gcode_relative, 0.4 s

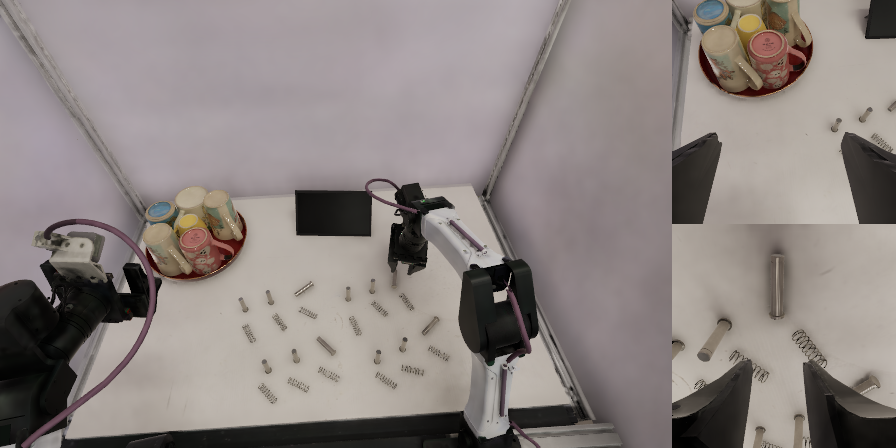R 404 -219 96, 29 5 -96, -20 -97 -11, 38. L 248 310 344, 96 -7 -29, -9 -100 -4, 87. Camera -105 -46 859, 66 -1 -75, -5 -100 -3

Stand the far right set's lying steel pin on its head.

T1 G91 G1 X13.6 Y3.3 Z-23.3 A-1.2 B5.2 C-0.5 S37.3
